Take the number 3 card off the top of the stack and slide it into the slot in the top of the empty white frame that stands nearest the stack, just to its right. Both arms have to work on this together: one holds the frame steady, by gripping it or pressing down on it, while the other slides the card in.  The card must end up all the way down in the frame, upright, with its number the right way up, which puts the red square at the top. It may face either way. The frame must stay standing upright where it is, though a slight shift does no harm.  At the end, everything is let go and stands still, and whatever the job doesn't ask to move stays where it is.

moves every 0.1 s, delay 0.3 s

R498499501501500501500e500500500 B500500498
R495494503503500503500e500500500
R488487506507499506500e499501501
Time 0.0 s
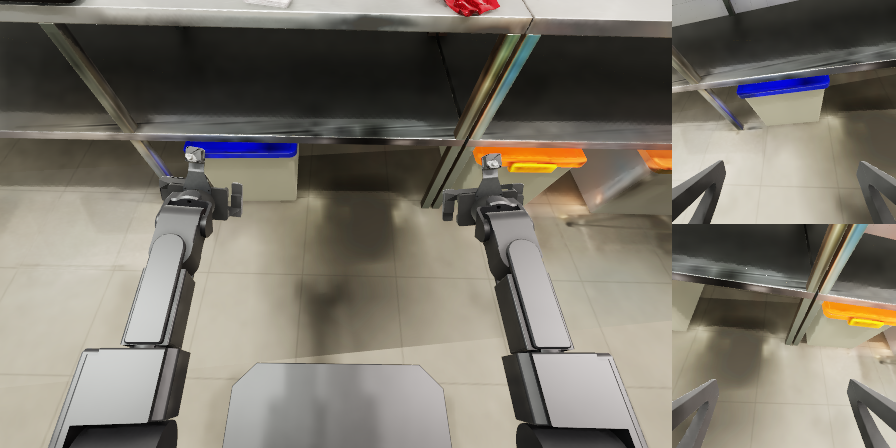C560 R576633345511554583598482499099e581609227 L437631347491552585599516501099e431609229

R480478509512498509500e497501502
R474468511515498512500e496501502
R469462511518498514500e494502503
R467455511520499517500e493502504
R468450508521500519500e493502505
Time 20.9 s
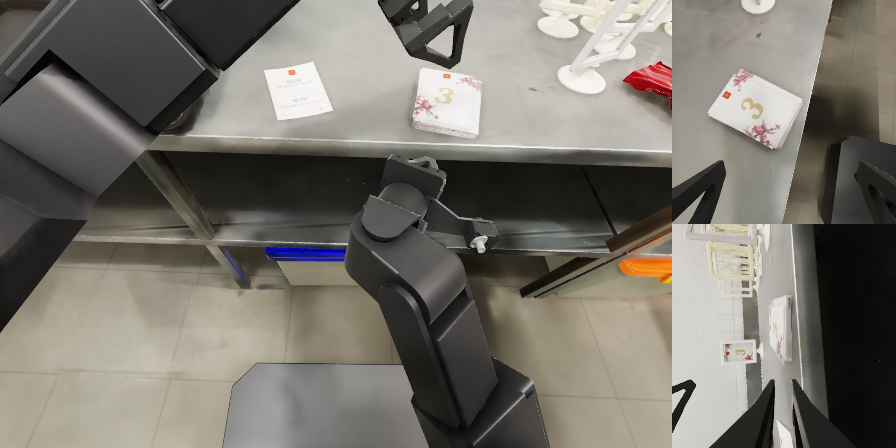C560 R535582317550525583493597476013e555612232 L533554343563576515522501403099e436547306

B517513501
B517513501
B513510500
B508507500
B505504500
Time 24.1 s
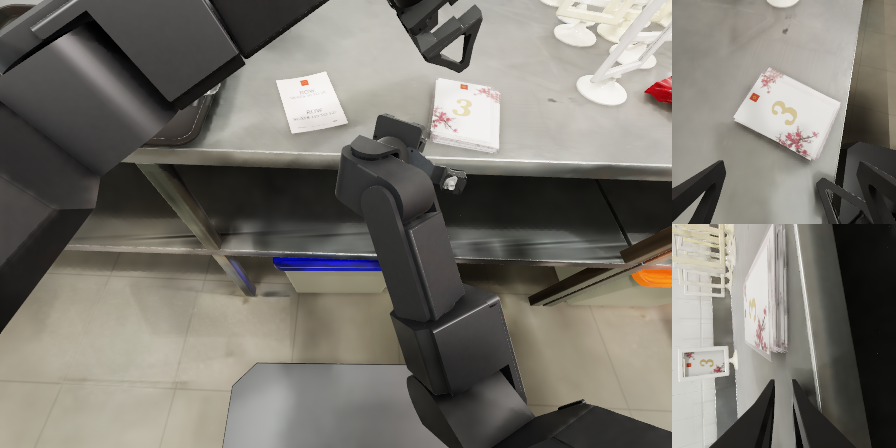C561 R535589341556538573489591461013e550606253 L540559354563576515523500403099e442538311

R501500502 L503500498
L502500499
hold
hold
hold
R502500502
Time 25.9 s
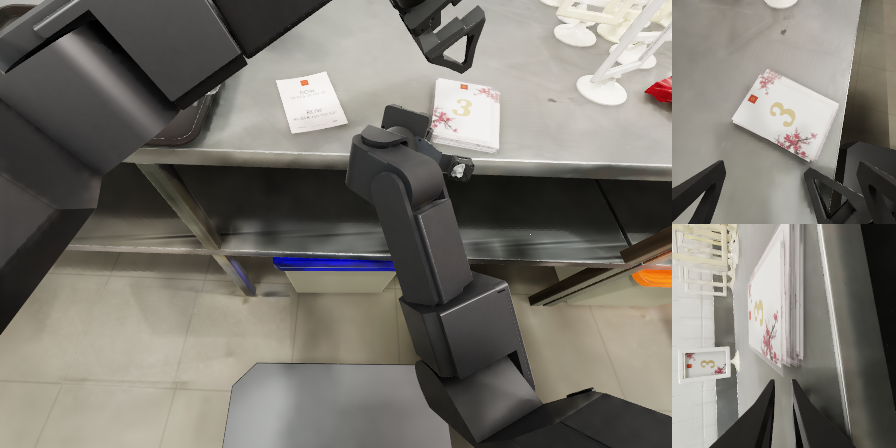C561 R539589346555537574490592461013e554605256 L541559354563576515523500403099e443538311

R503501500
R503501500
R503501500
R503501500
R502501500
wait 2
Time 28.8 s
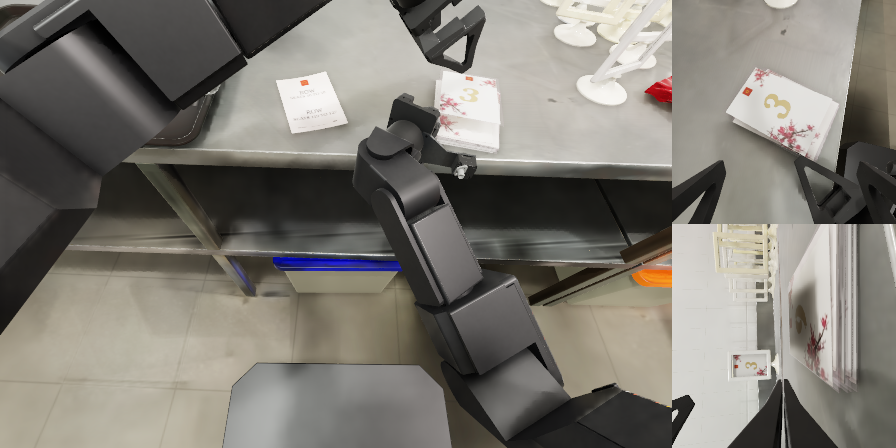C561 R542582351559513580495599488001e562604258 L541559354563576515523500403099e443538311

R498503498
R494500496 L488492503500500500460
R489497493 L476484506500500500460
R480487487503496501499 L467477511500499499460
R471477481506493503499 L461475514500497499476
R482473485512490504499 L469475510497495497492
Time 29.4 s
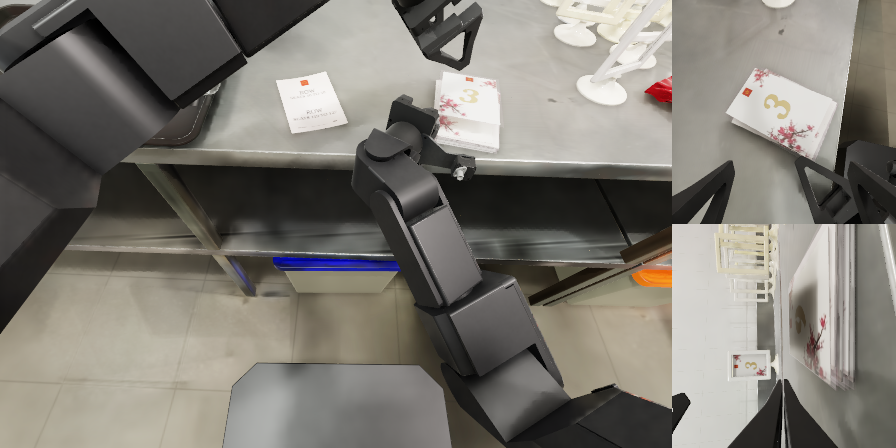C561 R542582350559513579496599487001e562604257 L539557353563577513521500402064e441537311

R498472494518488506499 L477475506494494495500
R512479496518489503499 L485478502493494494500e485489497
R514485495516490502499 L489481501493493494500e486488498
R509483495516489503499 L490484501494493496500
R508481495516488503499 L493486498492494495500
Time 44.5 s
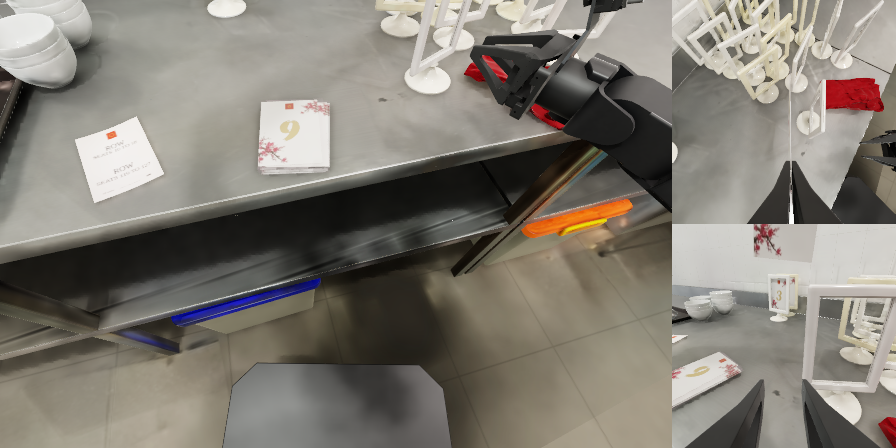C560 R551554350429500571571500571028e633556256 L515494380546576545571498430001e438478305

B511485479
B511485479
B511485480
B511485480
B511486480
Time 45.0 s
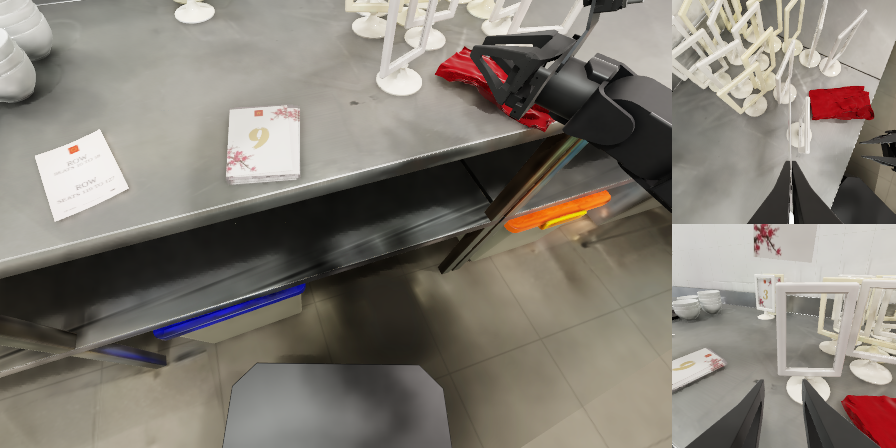C560 R550555351429500571571500571028e632556256 L514495380546576545571498430001e437479305

B509489486
B506493491
B504496496
hold
hold
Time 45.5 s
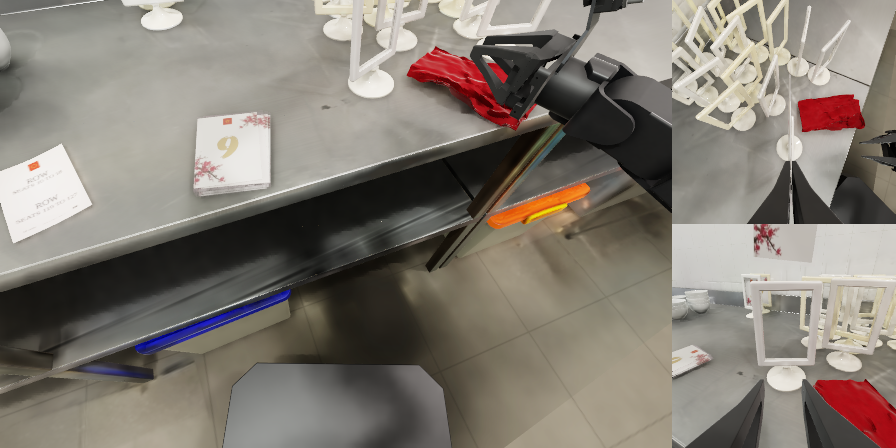C559 R549554352429500570570500571028e631555258 L513494381546576546572498431001e436478304

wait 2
R491509509496499495500 L500501500
R482518517491498490500 L499502499
R484512516494499494500 L500503499
R484515517493499493500 L500504499
R483524520489498488500 L499505498
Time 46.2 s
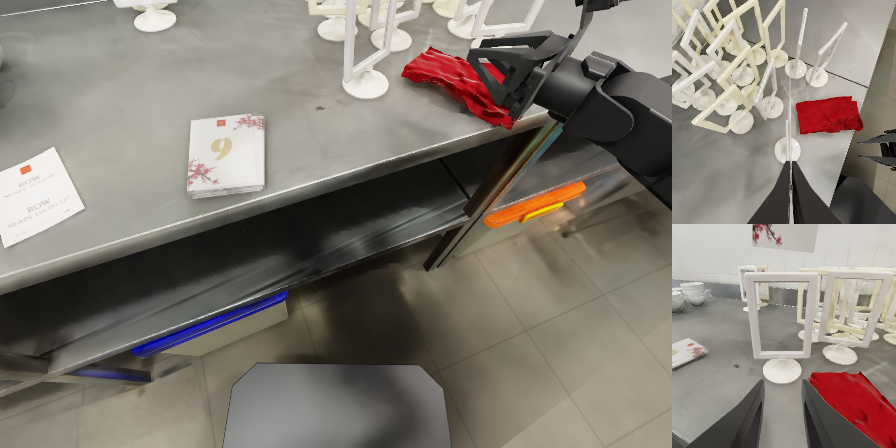C560 R541559354427510568568499573028e626557262 L509496379546576546573498431001e433480303

R486514518494499493500 L499505498
R483514517494498493500 L498505498e498497498
R483525519490498489500 L497505499e498496497
R486516519493499493500 L496503499
R484514517493499493500 L499498498
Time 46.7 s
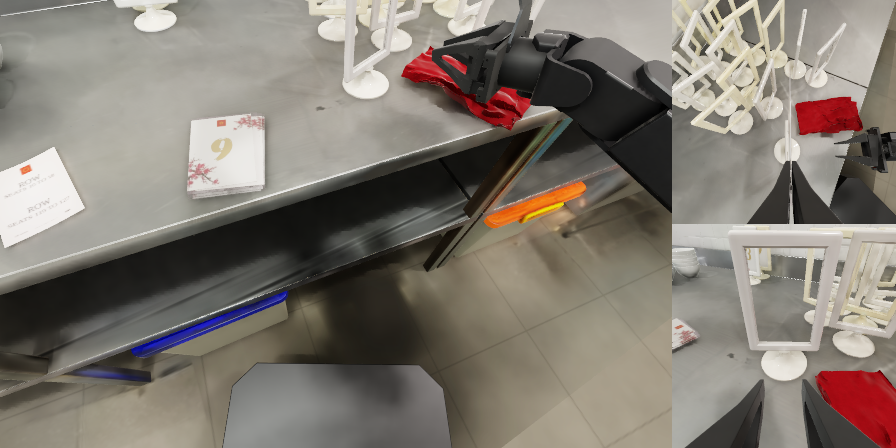C560 R534567361429532563566499575028e619556274 L509498379546576545573497431001e433480303

R484524519490499488500 L498498497501499501499
R486517517493499492500 L498499498
R482515517493498493500 L499499497
R485524519491499490500 L498499498
R487519519493500492500 L498500498
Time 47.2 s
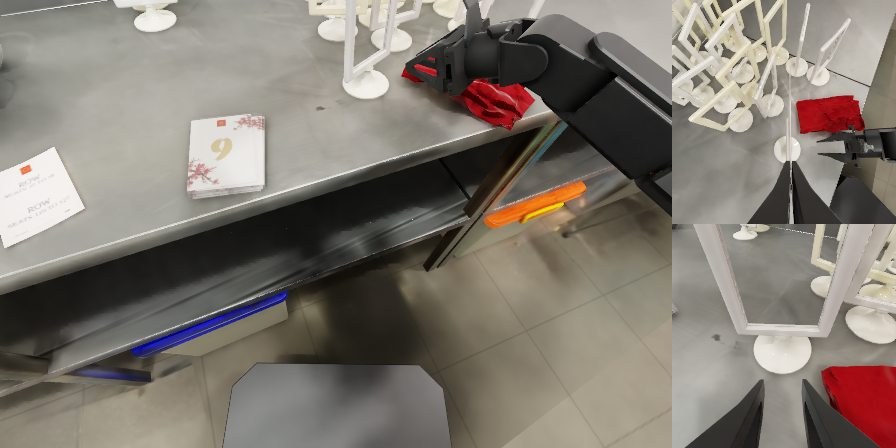C560 R526572369432547556564499577028e611554284 L509499379545577546573498432001e433479303

R485519514496499496500 L498500498
R490523512497500497500 L497500498
R493526513497501497500 L497501499
R491519509 L498501499
R495511507 L498501499
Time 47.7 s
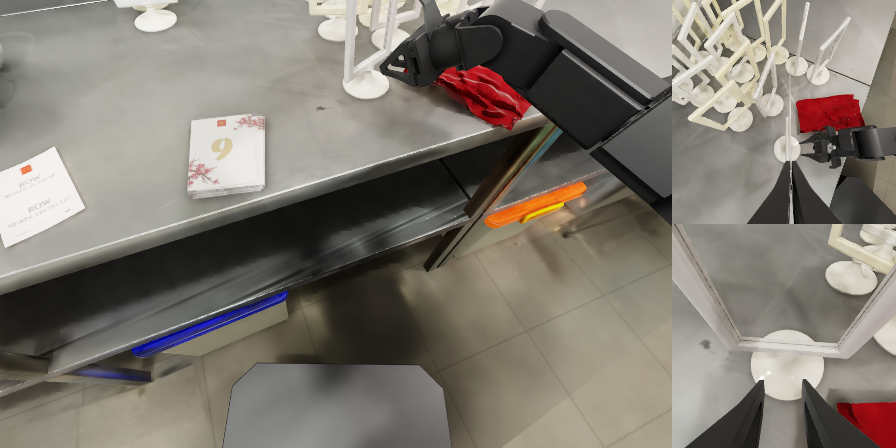C560 R520581375437559550562500578028e602552292 L509499378545577546573498432001e432479303

R499511504 L498502498
R501513502 L497502498
R500512500 L497502499
R499513499 L498502499
R499514499 L498502499
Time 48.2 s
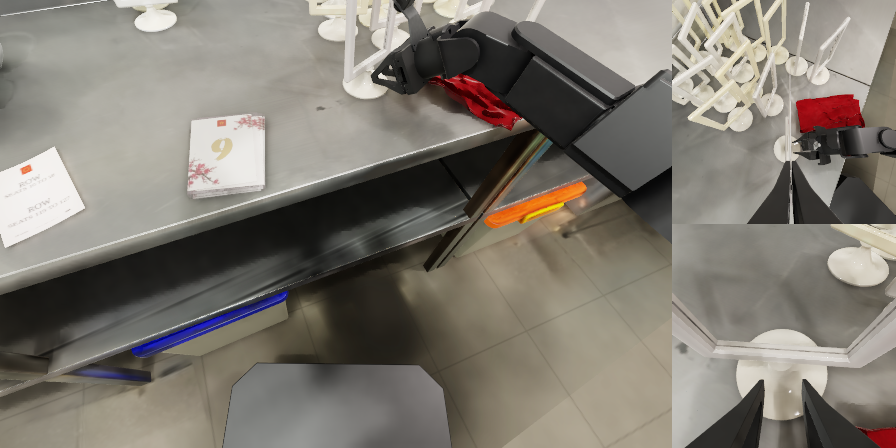C560 R518585378437560550562500578028e598553295 L509499378545576546573498432001e432479302

R499516498 L498502499
R499518498 L498502500
R499519497 L498502500
R499518496497500498500
R499515496497500498500
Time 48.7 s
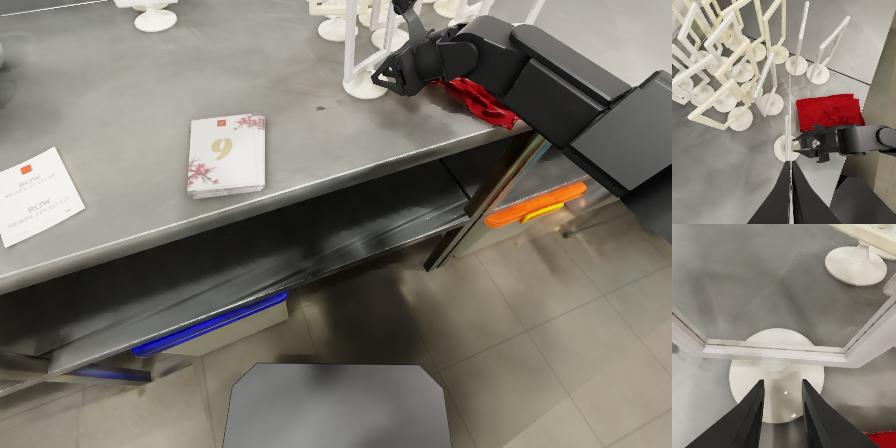C560 R518587379437559550562499578028e597553295 L508499378545576546573498432001e431479302

R498511497
R498511497
R499510497
R499511497
R499509497
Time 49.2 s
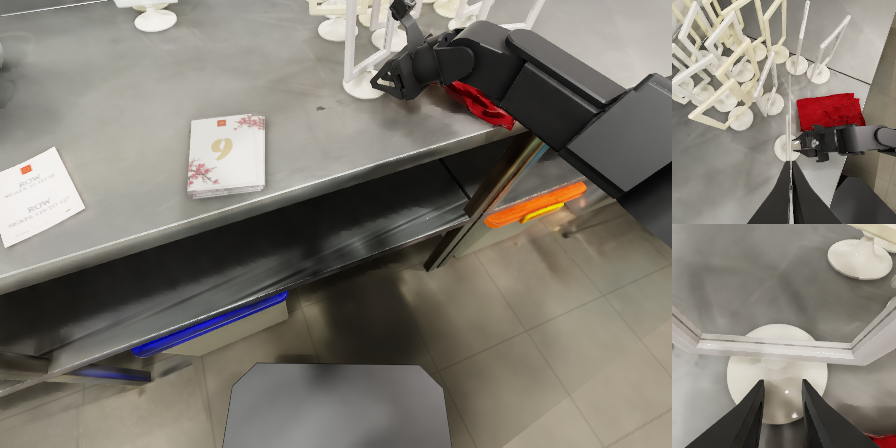C560 R518588379437560550562500579028e597553295 L508499378545576546573498432001e431479302

R500507498
R500506498
R500508498
R500509498
R500510498
R501511498
R502511498
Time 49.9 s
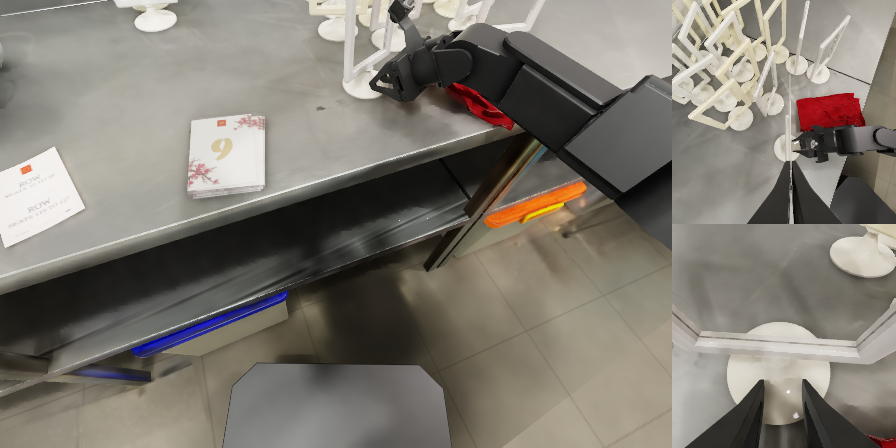C560 R517589379437560549562500579028e596554295 L508499378545576546573498432001e431479302

R502511498
R502511498
R503511498
R503511498
R503511498
R503511498
R503511498
R503511498 L499502501
R503511498 L497503502
R503511498 L497503501
R503511498 L498503501
R503511498 L500503500
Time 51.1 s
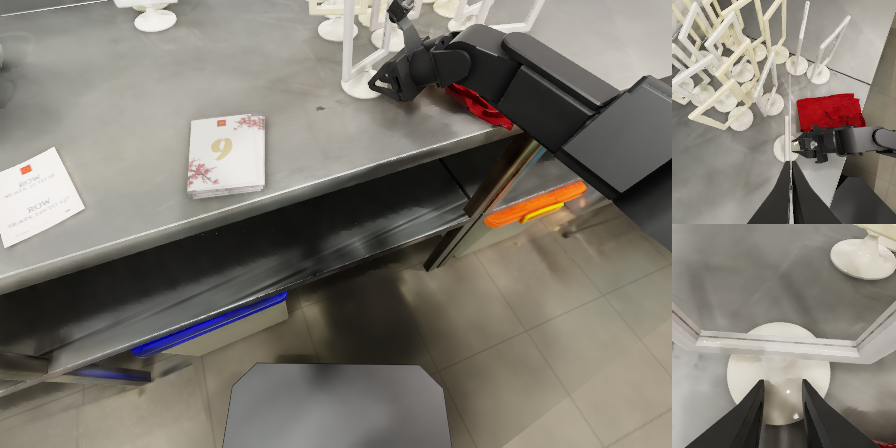C560 R517589379437560550562500579028e596554295 L508499378545576546573498432001e431479302

R503511498 L501503500
R503511498 L501502500
R503511498 L501502501
R503511498 L501502501
R503511498 L501502501
R503511498 L501503500
R503511498 L501502500
R503511498 L501502500
R503511498
R503511498
R503511498 L499502501
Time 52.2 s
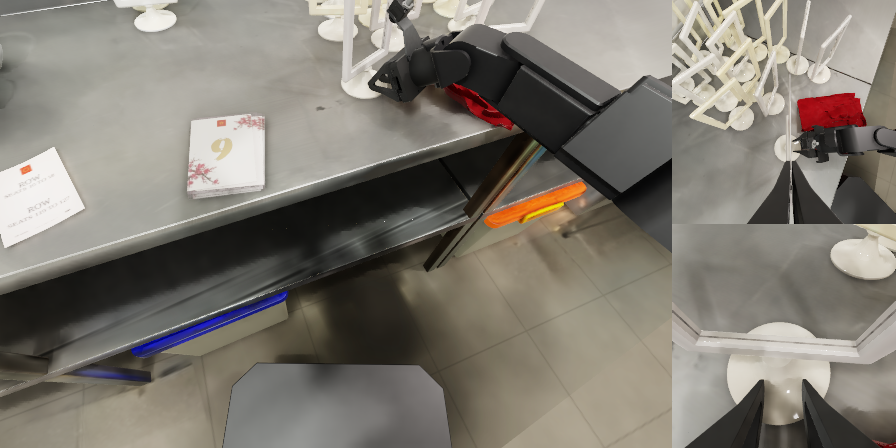C560 R517589379437560550562500579028e596554295 L507500378545576546573498432001e430480302

R503511498 L499503501
R503511498 L500504500
R503511498 L501505500
R503511498 L501505500
R503511498 L502506500
R503511498 L502506501
R503511498 L503506501
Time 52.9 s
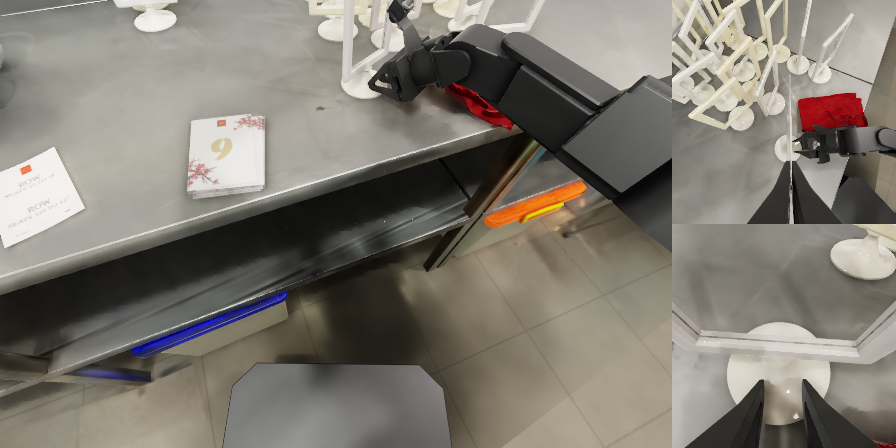C560 R517589379437560550562500579028e596554295 L508501378545576546573498432001e430480303

R503511498 L501506500501500499499
R503511498 L499508498502500498500
R503511498 L499509496
R503511498 L495507496501500499500
R503511497 L497505496502500498499
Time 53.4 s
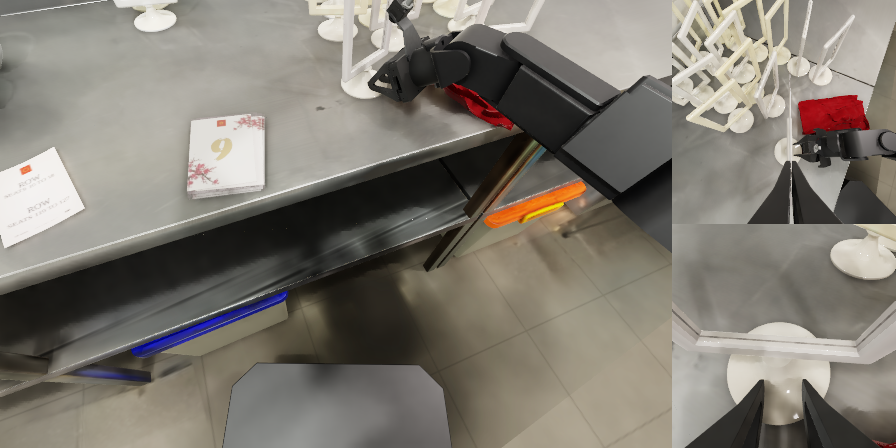C560 R517589379437559550562500579028e596554295 L509504379546575548573498432001e430482303

R503511498 L497506495
R503511497 L497506496501500499499
R504511498 L497504496502500498499
R503511497 L497504495
R504511498 L495506495502501498499
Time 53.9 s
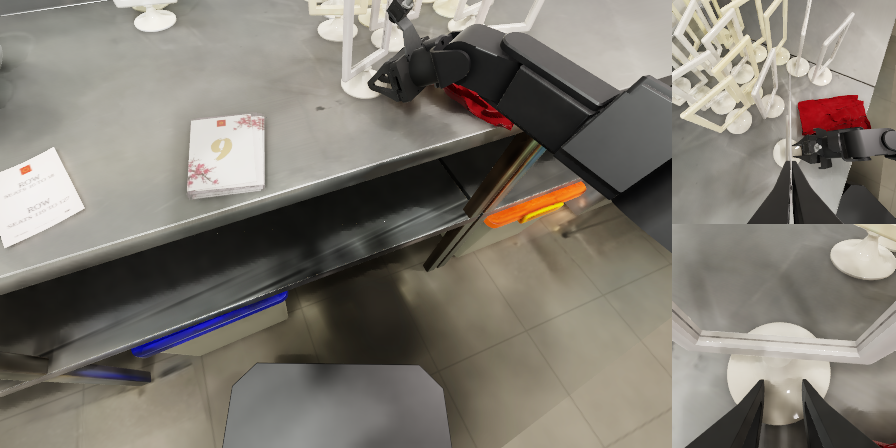C560 R516589379437559550562500579028e596554295 L507507378548572550574498432001e425485303

R503511497 L497505497
R503511498 L497503497
R503511497 L499499499
R504511498 L499497499
R503511497 L499497499
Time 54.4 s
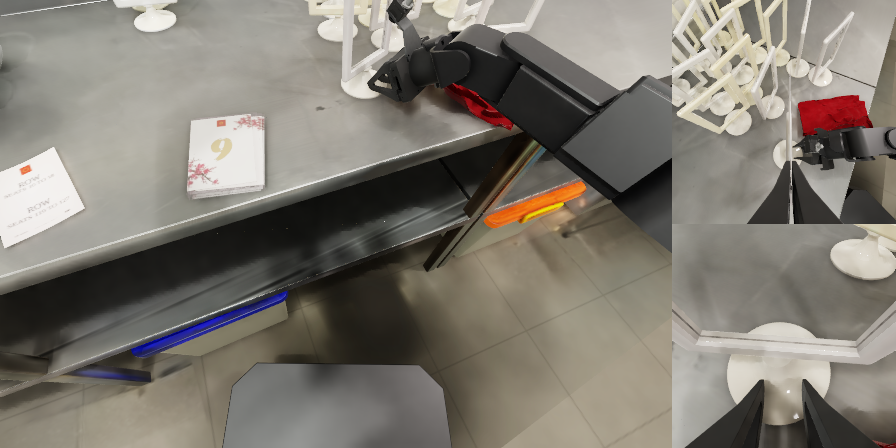C560 R516589379437559550562500579028e596554295 L506510376549571551573498432001e423487303

R504511498 L499497499
R504511498 L499497500
R503511498 L500498500
R504511498
R504511498
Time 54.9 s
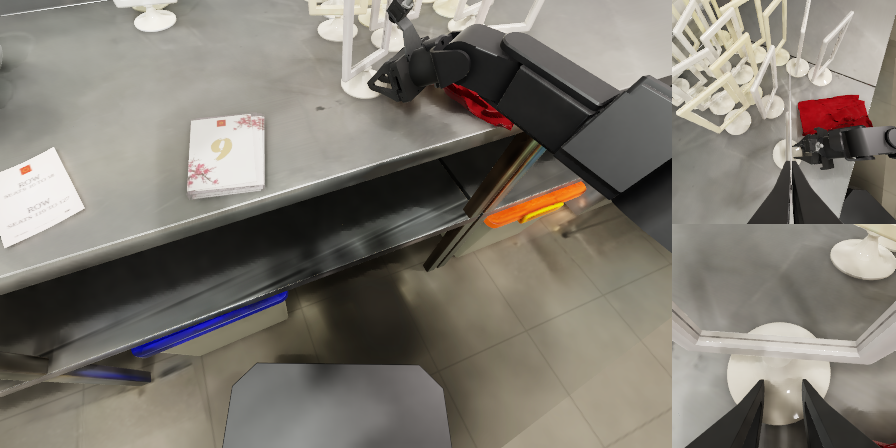C560 R516589379437559550562500579028e596554295 L506510376549570551573498432001e422488303

R504511498 L500509500
R503511498 L500519500
R503511497 L500530499
R503511498 L500536498
R503511497 L500536498
R504511498 L500534498
R503511497 L500533499
R503511497 L500532498
